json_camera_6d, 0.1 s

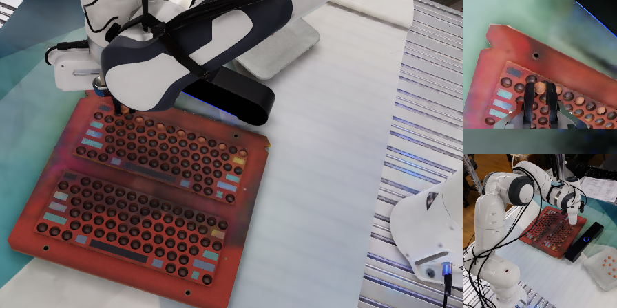R -190 -85 798, -17 47 87, 97 -10 24, 14. Camera 733, 18 -47 -87
{"arm": {"position": [-0.190, -0.085, 0.798], "rotation": [-0.195, -0.878, 0.437, 0.967, -0.096, 0.237], "gripper": 0.014}}

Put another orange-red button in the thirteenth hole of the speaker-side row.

{"arm": {"position": [-0.198, -0.083, 0.801], "rotation": [-0.175, -0.880, 0.442, 0.969, -0.075, 0.235], "gripper": 0.010}}
